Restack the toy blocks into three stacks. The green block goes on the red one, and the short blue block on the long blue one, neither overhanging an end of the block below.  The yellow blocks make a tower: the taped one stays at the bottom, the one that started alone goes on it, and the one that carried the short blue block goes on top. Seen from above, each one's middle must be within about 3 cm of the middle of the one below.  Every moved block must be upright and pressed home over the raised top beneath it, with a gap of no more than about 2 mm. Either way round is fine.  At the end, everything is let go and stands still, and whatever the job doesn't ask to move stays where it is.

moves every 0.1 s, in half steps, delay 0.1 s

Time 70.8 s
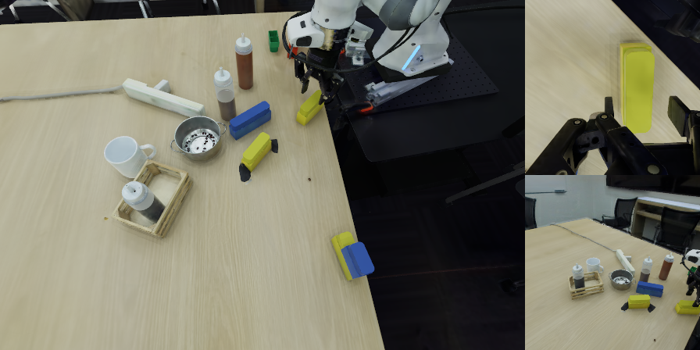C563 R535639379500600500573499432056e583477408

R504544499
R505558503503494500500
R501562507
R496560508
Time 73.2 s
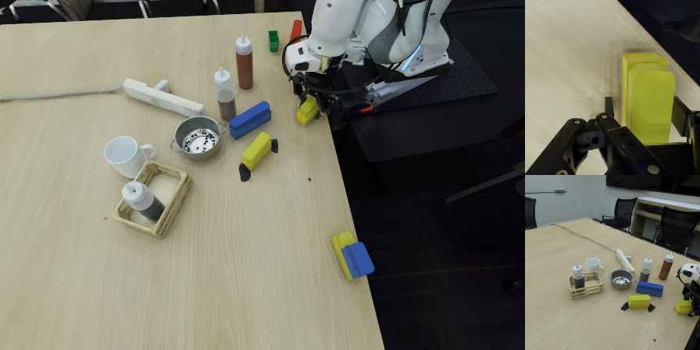C563 R536654379500600500575500434056e566487397

R500496500
R500496500
R501496502
R501496502
R501496502
R501496502
R501496502500500500460
R501496502500500500460
R501496502500500500460
R501496502500500500461
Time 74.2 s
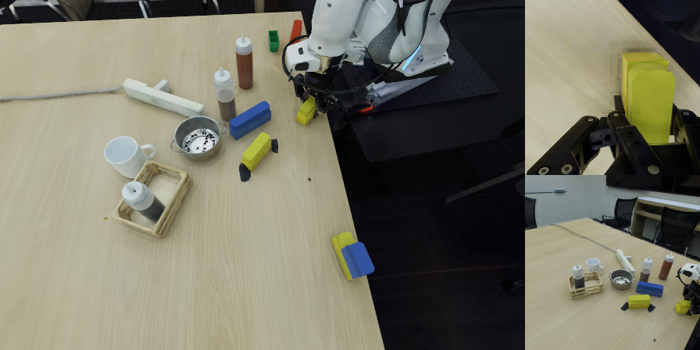C563 R536654379500600500575500434032e566487397

R501496502500500500468
R501496502500500500468
R501496502500500500468
R501496502
R501496502
R501496502
R501496502
R499468498
R496442495
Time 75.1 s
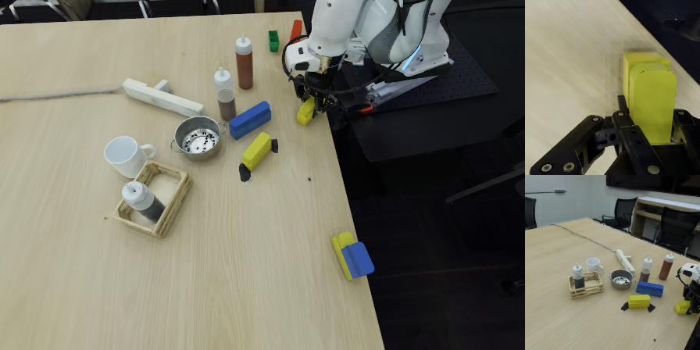C563 R536654379500600500575500434032e568485398

R474418472500496500490
R456400448499494498490
R445412428499492498490
R436432420499494498490
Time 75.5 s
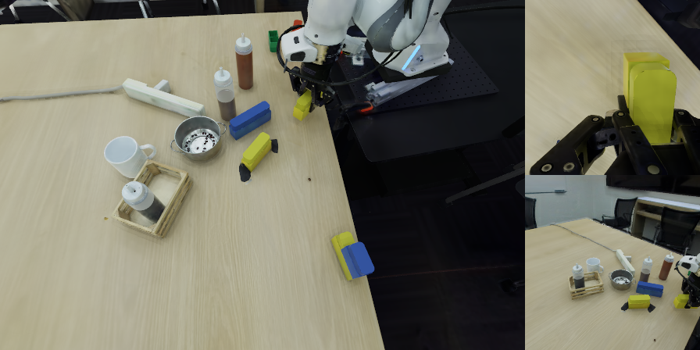C563 R530642374500600499577500436032e577480401

R431454427
R425476435504496499490
R420486436507496499490
R418492436507496499490
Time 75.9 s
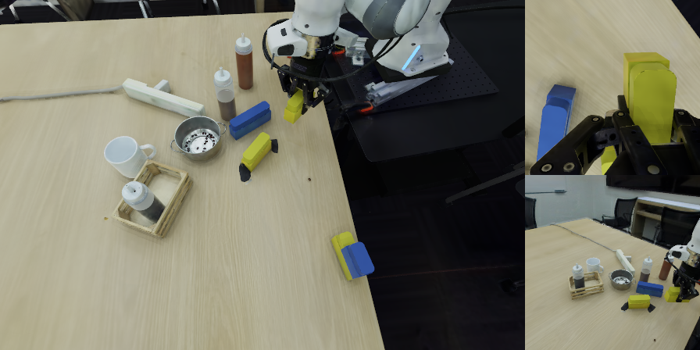C563 R522633364500600496579498438032e581478404

R415500433507498499490
R412510433510496499490
R412516433510496499490
R414528431510496499490
